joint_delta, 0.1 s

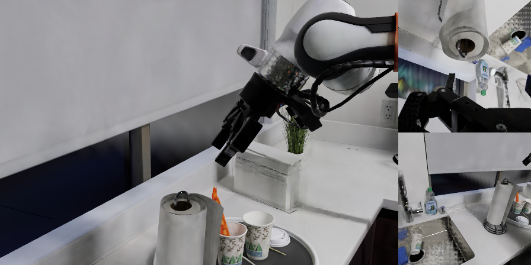R joints 9 -33 -4 -133 21 130 -45, 490 101 437, 46 36 -81, -65 76 -3, 83. Camera -19 804 733, 59 -76 -28, -79 -62 0

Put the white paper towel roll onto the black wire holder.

R501498500496501502499499
